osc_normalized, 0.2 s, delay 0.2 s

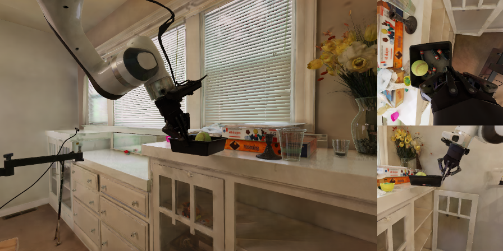R 572 44 75, 43 -10 -90, -87 -30 -38, 9. Camera 199 -448 152, 62 79 -4, 79 -62 -1

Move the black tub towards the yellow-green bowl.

[-0.025, 0.135, 0.000, 0.000, 0.001, 0.016, 1.00]
